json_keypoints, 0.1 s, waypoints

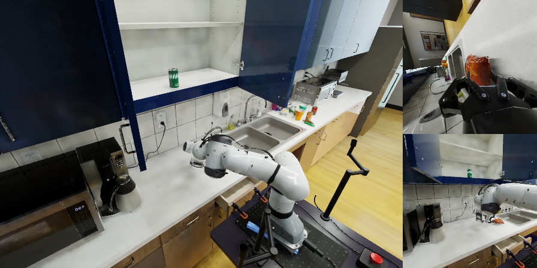R 612 -195 62, -21 -85 -49, 12 47 -87, 63. Camera -247 695 994, 67 -54 -52, -63 -78 0
{"arm": {"points": [637.3, -93.1, 120.8, 607.0, -214.4, 98.7, 617.0, -175.2, 26.1]}}

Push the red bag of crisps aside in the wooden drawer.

{"arm": {"points": [640.4, -97.6, 122.8, 613.4, -219.6, 100.1, 621.7, -179.4, 27.4]}}
